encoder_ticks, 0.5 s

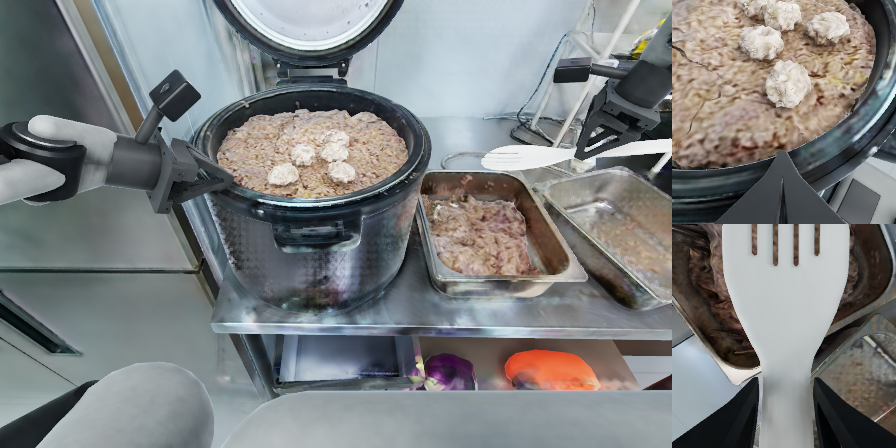R joints -76 65 -62 -90 21 43 -71, 521 -336 280, 11 18 -98, 86 -52 0, 34. L joints 40 78 82 -142 79 47 -47, 421 209 293, 46 -68 -57, -83 -56 -1, 0. Torso joints 646. Base. Camera 65 61 571, 70 0 -71, 0 -100 0
1178,2792,1340,1026,2290,2533,1239,34,2507,2940,2978,428,2945,2584,1510,0,646,0,0,2048

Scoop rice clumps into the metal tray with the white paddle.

1185,2812,1382,1024,2308,2422,1188,23,2481,2954,2986,434,2969,2624,1507,0,646,0,0,2048
